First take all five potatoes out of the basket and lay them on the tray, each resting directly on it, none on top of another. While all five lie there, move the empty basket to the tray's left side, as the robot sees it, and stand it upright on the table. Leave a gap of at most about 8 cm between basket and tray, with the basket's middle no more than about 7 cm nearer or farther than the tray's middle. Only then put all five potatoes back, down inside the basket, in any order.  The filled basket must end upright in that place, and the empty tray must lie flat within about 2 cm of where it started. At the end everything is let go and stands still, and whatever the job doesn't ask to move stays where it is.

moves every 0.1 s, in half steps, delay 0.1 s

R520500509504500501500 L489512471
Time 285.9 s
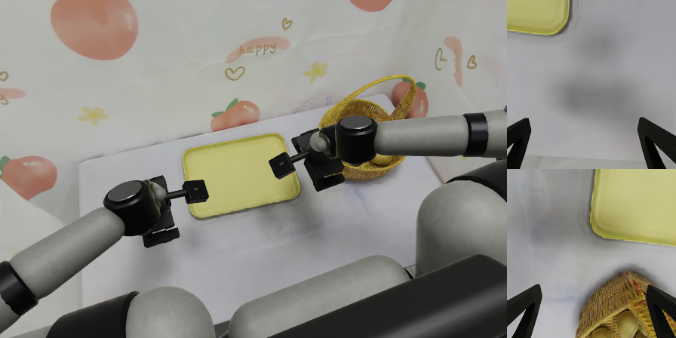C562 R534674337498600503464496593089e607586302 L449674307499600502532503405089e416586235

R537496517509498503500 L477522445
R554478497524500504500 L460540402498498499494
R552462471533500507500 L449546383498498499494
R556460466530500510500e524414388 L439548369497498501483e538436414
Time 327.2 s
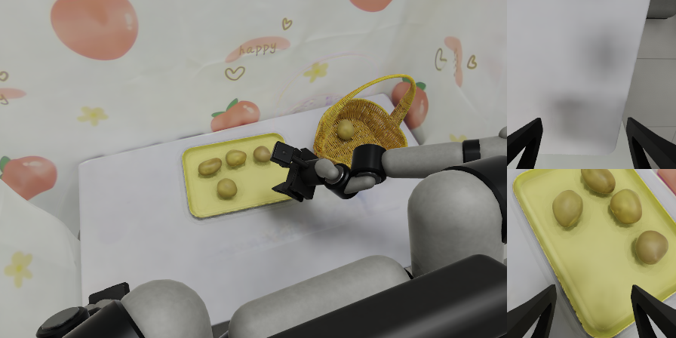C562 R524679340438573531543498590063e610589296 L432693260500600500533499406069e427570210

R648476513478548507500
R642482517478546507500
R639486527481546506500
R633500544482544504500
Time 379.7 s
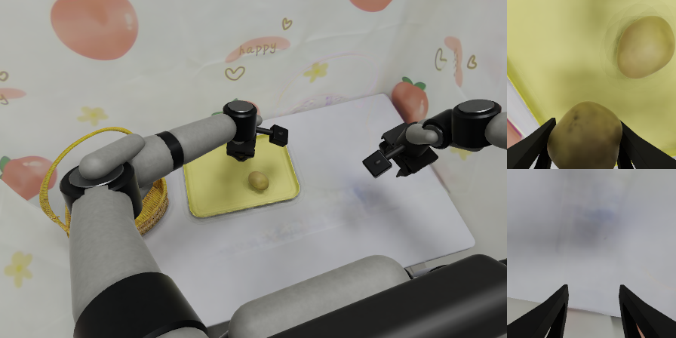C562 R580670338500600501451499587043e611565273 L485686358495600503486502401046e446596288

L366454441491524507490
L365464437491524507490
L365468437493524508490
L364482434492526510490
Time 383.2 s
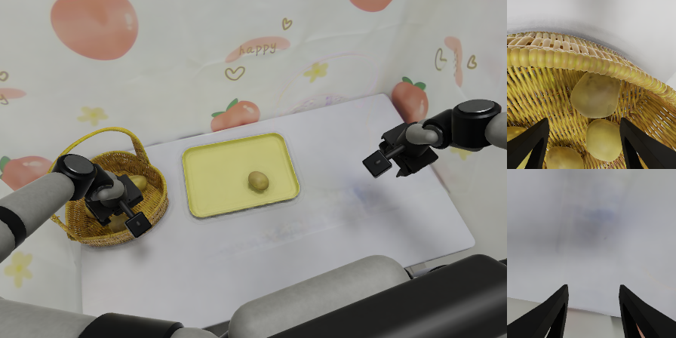C562 R580670338500600501451499587043e611565273 L420687320479598495431481430058e423581257

L594434528504494493500
L617460534504494493500
L636476541505494491500
L652494544503498491500
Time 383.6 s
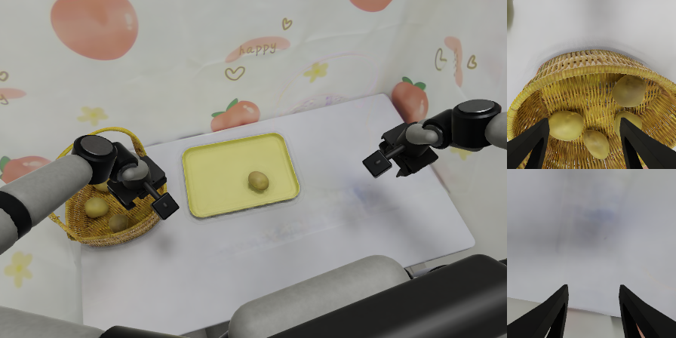C562 R580670338500600501451499587043e611565273 L444678328484599498434488426058e426578260

L651506539503498491500
L648514538503498491500
L650524531501498492500
L652526531501498492500e536558574
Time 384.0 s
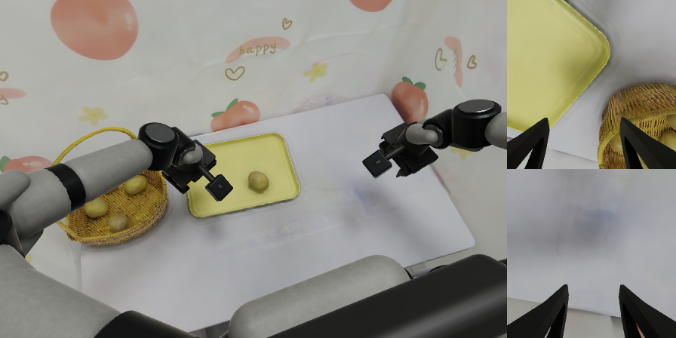C562 R580670338500600501451499587043e611565273 L468680336487599501436493423058e431583271

L655526530501498492500e544564574
L637522526500500494500
L622516525499500496500
L585504523
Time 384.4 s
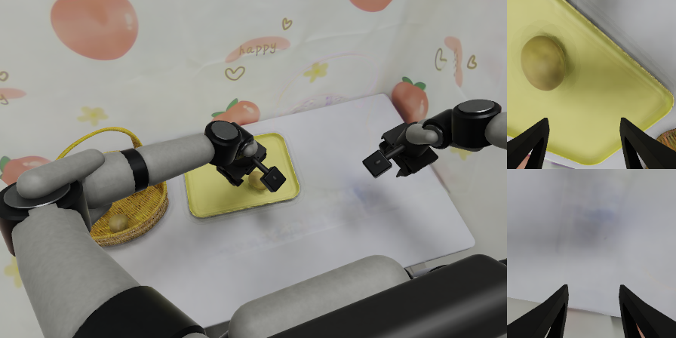C562 R580670338500600501451499587043e611565273 L496684343492600502437497422058e440593284

L561498515
L528498503
L506498502
L496500499
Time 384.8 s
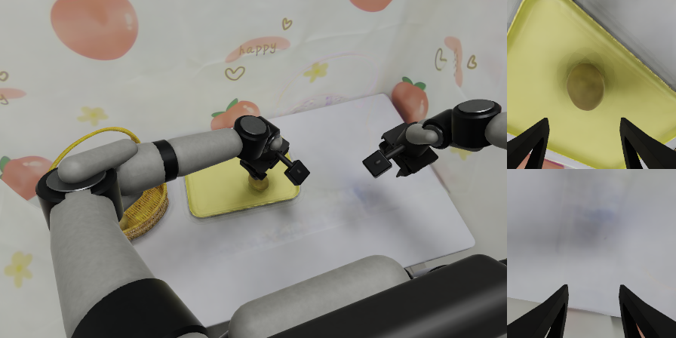C562 R580670338500600501451499587043e611565273 L504684345493600502437497423058e445596289

L494500498
L494500498
L496500501
hold
L495516502
L492530504501498498500
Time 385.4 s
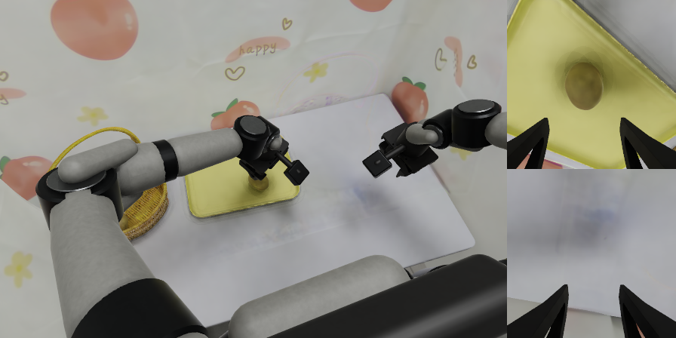C562 R580670338500600501451499587043e611565273 L503684345492600502437497422058e445596289

L484526509501496496500
L480510516501496496500
L489524509501496498500
L499544504503494497500
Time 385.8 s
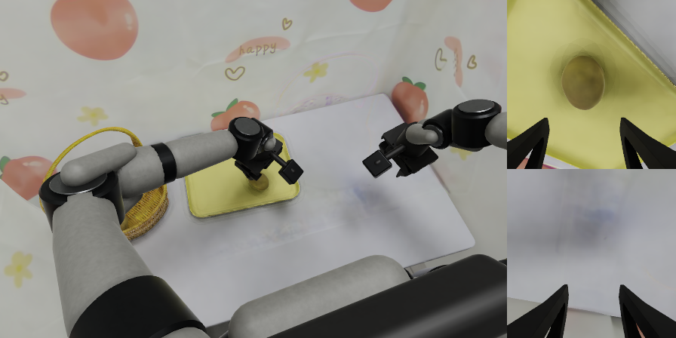C562 R580670338500600501451499587043e611565273 L499688348493600502440498420058e445599289

L512560489
L519562483499498497500
L517548487
L513534494
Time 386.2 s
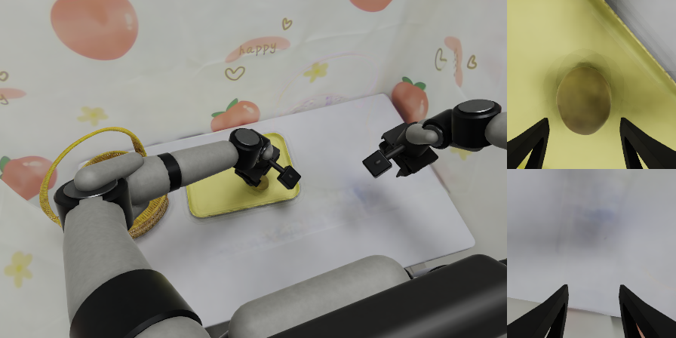C562 R580670338500600501451499587043e611565273 L501699346495600502443499418058e446605289

L508524496
L506522496
L506522496
L506522496
